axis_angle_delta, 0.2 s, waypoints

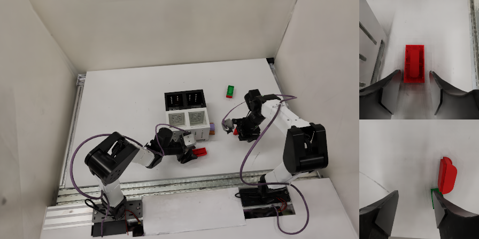R 254 -278 73, -3 26 -97, 99 12 0, 53. L 216 -36 38, 10 -92 -37, -99 -11 3, 47. Camera -184 49 966, 53 -3 -85, -10 -100 -2

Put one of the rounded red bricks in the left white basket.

right position: 0.0 0.0 0.0; rotation: 0.42 -0.20 0.89 0.1; gripper: 5.4
left position: 0.0 -0.1 -0.6; rotation: -0.57 -0.77 -0.28 1.1; gripper: 4.9
